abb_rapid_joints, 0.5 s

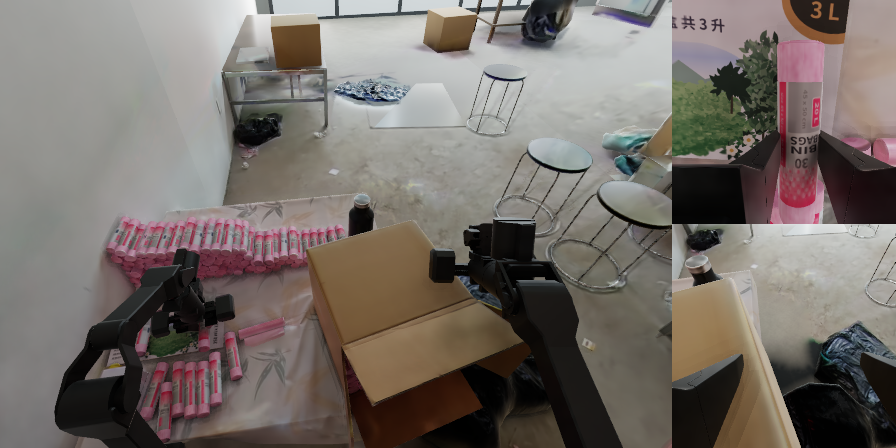R joints -1 69 76 -44 0 1, 356 -292 296, 80 -2 -60, -3 -100 -1, 86. L joints 7 100 71 -54 -2 -9, 330 329 54, 10 4 -99, 28 -96 -1, 21. Camera -61 -25 819, 71 1 -71, 0 -100 -1
T_ROB_R: MoveAbsJ [-1.0,69.4,76.5,-43.9,0.0,0.9], vmax, fine, tool0;
T_ROB_R: g_MoveTo 86.0;
T_ROB_L: MoveAbsJ [6.9,100.4,70.5,-54.3,-1.5,-9.1], vmax, fine, tool0;
T_ROB_L: g_MoveTo 20.8;

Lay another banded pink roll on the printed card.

T_ROB_L: MoveAbsJ [26.2,108.6,79.4,-54.2,1.1,13.6], vmax, fine, tool0;
T_ROB_L: g_MoveTo 14.0;
